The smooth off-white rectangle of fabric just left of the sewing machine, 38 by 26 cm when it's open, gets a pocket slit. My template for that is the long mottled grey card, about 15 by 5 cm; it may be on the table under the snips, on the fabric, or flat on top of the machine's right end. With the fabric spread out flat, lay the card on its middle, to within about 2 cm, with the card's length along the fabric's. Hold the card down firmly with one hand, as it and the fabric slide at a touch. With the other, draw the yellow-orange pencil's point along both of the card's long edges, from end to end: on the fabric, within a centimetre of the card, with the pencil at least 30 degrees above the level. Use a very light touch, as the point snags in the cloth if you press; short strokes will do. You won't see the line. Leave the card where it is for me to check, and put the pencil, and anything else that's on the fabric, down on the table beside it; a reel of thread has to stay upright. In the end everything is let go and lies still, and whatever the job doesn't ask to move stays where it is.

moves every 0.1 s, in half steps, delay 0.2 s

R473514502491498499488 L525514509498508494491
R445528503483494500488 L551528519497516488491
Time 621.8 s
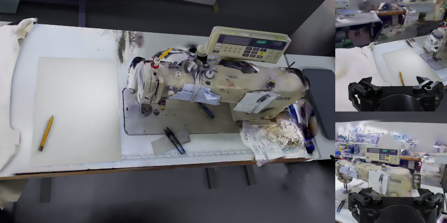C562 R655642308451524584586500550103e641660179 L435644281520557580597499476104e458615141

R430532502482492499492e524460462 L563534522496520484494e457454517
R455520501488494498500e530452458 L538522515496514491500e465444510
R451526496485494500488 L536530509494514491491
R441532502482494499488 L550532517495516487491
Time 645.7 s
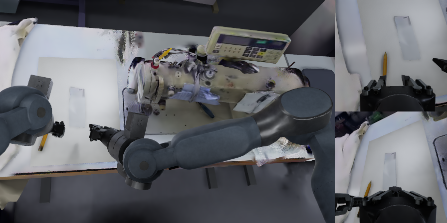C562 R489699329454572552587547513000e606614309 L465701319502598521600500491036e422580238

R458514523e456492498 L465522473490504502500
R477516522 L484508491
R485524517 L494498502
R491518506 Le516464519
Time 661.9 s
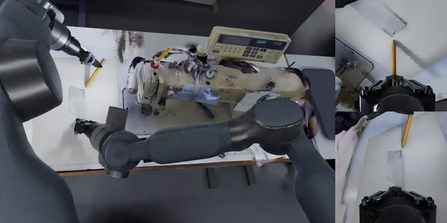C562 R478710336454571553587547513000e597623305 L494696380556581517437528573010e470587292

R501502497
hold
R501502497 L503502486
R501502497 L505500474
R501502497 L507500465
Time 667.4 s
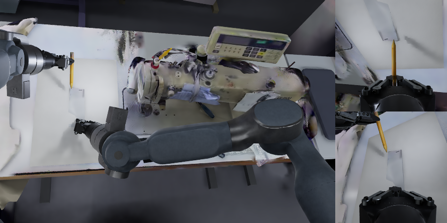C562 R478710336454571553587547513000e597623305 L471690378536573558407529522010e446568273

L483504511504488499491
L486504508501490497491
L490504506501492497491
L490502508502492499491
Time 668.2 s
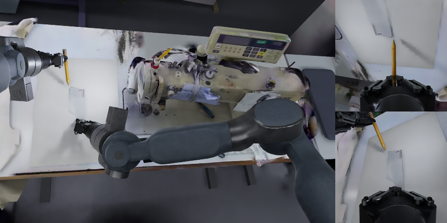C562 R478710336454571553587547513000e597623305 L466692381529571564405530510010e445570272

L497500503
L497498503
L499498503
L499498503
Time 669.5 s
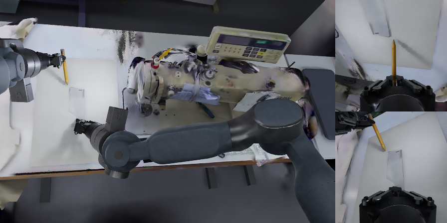C562 R478710336454571553587547513000e597623305 L464693381528571565405530508010e444572271

L503504501
L502506499
L500500500
L500500500
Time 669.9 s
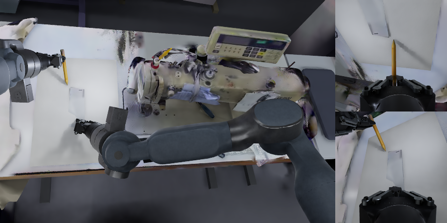C562 R478710336454571553587547513000e597623305 L464694382528571565405530508010e444572272

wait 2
L506500489
L510502477
L509502468
L506504465
L504504466
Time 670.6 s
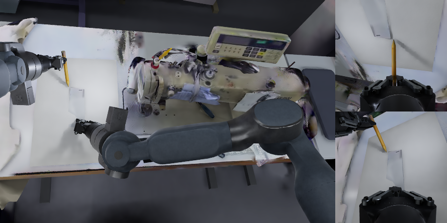C562 R478710336454571553587547513000e597623305 L465693379528570565405531508010e443572270

L504504466
L503504464
L503504464
L503504464
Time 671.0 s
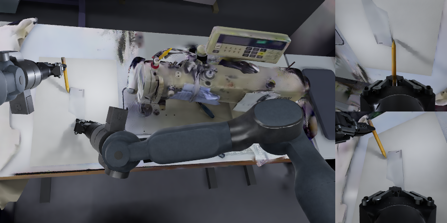C562 R478710336454571553587547513000e597623305 L466693373528570565405531508010e441569267

L502504467
L502504467
L501504465
L503504464
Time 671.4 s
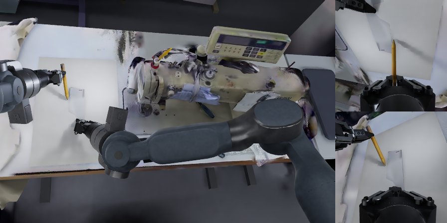C562 R478710336454571553587547513000e597623305 L467693367528570565405531508010e438568264

L503504464
L503502464
L503502464
L504504466
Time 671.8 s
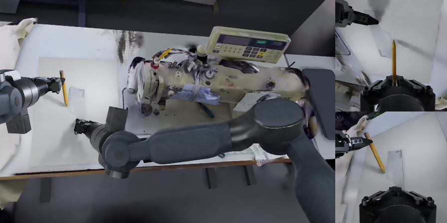C562 R478710336454571553587547513000e597623305 L467693361528570565405531508010e436566260

L504504466
L504504466
L504504466
L504502466e486500476
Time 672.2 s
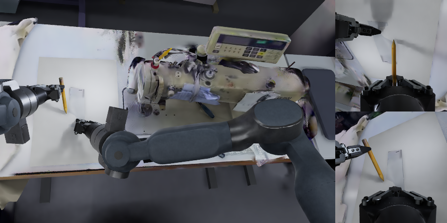C562 R478710336454571553587547513000e597623305 L467694355528570565405531508010e434565257

L506502465e485500474
L506502467
L504502473
L502504478
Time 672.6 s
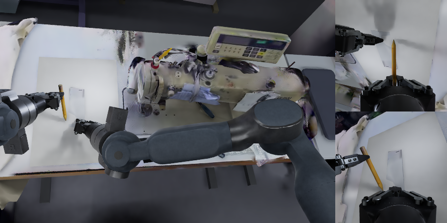C562 R478710336454571553587547513000e597623305 L468694349528570565405531508010e432564252

L501502487
L502502488
L502502488
L501502487
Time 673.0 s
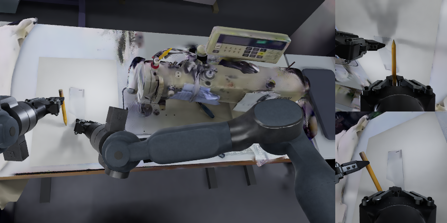C562 R478710336454571553587547513000e597623305 L469694346528570565405531508010e431564250

L500502485
L500502485
L500502489
L500502494
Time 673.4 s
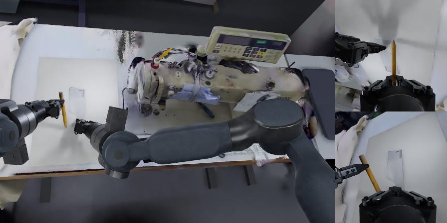C562 R478710336454571553587547513000e597623305 L469694343528570565405531508010e431563249

hold
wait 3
L488486507
L476470514
R498494501 L467480520488500507490
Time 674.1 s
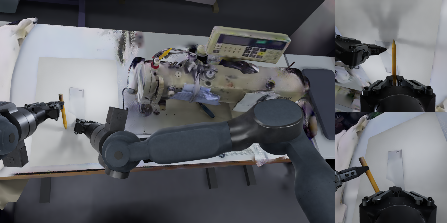C562 R478710336454571553587547513000e597623305 L469694342528571565405531508010e431563249

R497484503 L465498520475502512490
R497474503 L463504526474504515490
R494464507 L462506528474502515490
R501450497501500504514e504456516 L462512524471502514490
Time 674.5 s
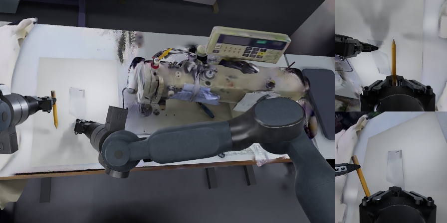C562 R479709335455572552588546512000e597622305 L463693344524581554404526505010e435558252

R511440489501500504512e512446519 L463512526471504514490
R521438477503500503533 L465512525475502512491
R528440467503500503526 L468510523479502513490
R522448468501498504517 L475508519482502509490
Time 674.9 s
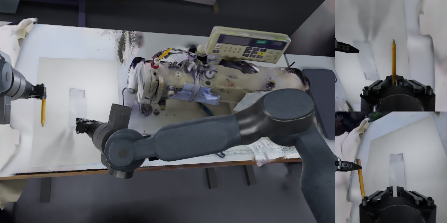C562 R481702333455573552588546512014e598615308 L455696347516593534401517502010e444556263

R522446468501498504529 L478508520481502507490
R527442465503500503525 L475510519478502511490
R520444468503500503517 L478508522482502509490
R505464485501498504505 L477510524480502510490
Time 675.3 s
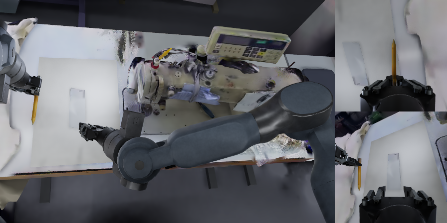C562 R488694325455573552588546512048e604610310 L449699348509598518400509502010e452559273

R494478502 L467516520473502513490e584550574
R493484509 L472520522484502509490e574546561
R492484507 L470520523499502507490
R492484507e506508498 L476520510499500503490
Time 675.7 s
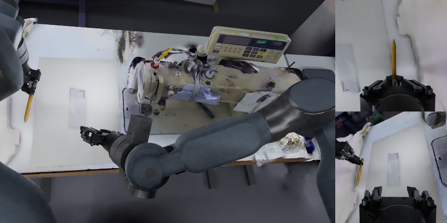C562 R491690322455573551588546512059e606607310 L445702351503600500400503503010e463567284

R493490505e506512498 L492518507
L493512509e522520517
L496510506e526518517
L496510506498500501490
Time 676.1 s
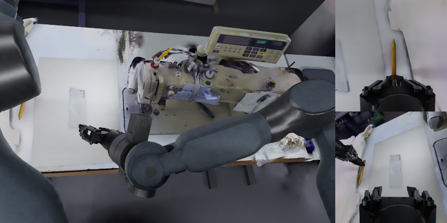C562 R490688322454572552587547512059e607608310 L440705353501600499400501503010e467573288

L498510505
L499510507
L498508505
L499508503e517512510
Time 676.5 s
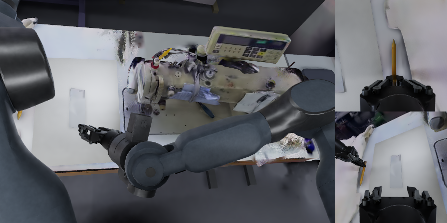C562 R490688322454572552587547513059e607608310 L439707354500600499400500503010e470576290

L503504501e519508510
L503502503
L505500502
L505500502
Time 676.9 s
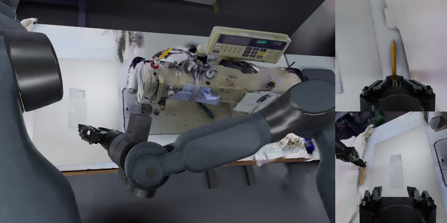C562 R490688322454572552587547513059e607608310 L438708354500600498400500503010e471577292

L505502502
L505502502
L504500500
L503500501
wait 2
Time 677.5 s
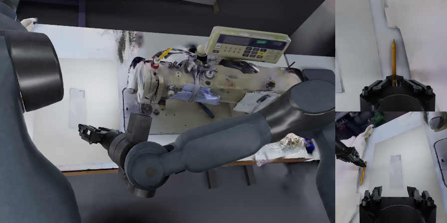C562 R490688322454572552587547513059e607608310 L438708354500600498400500503010e472578292

hold
L501500502498500501514
L501500502498500501512
L500500500501500502509
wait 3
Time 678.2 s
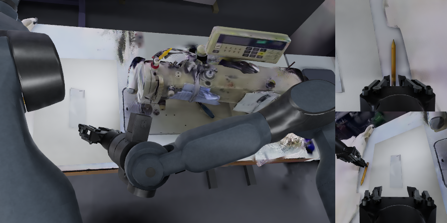C562 R490688322454572552587547513059e607608310 L438708354500600498400500503020e472578292

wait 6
L499480498
L501460497
L506430487500500500522
L512412471500500500522
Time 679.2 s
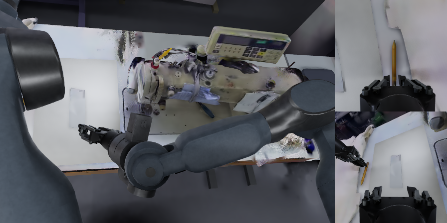C562 R490688322454572552587547513059e607608310 L439706354500600498400500503021e472574291

L514404464500500500532
L514406460497502499521
L509448473497500499512e519450484
L503488490e514486499
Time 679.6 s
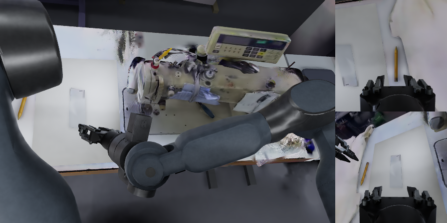C562 R490688322454572552587547513059e607608310 L441687349500600499400500503052e474559286

L499506492
L498504494
L499504496
L497502497
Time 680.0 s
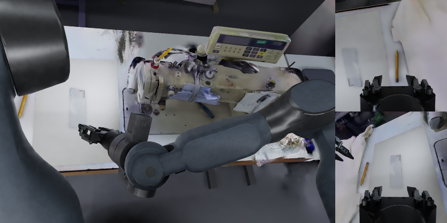C562 R490688322454572552587547513059e607608310 L442683347500600498400500503059e476553285

hold
hold
hold
hold
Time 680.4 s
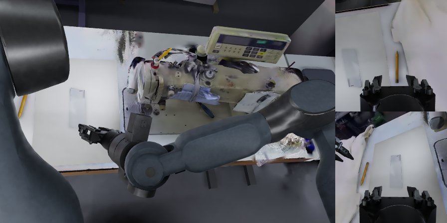C562 R490688322454572552587547513059e607608310 L442683347501600498400501503059e476553285

hold
hold
hold
hold
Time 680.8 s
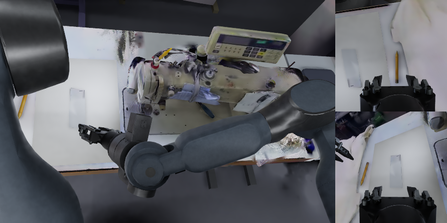C562 R490688322454572552587547513059e607608310 L442683347501600498400501503059e476553285

hold
hold
hold
hold
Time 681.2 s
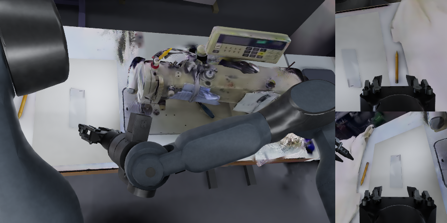C562 R490688322454572552587547513059e607608310 L442683347501600498400501503059e476553285

done
